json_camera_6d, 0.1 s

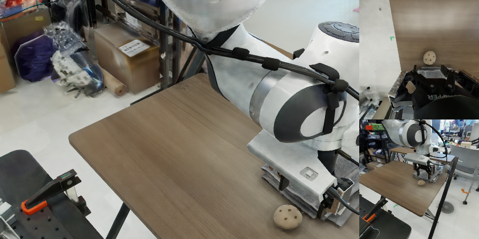R 223 149 720, 3 77 64, -63 -48 61, 80. Camera 629, 0 -78 -63
{"arm": {"position": [0.223, 0.149, 0.720], "rotation": [-0.773, 0.423, -0.473, -0.634, -0.478, 0.608], "gripper": 0.080}}

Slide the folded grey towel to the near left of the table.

{"arm": {"position": [0.233, 0.125, 0.739], "rotation": [-0.774, 0.401, -0.491, -0.634, -0.493, 0.596], "gripper": 0.084}}
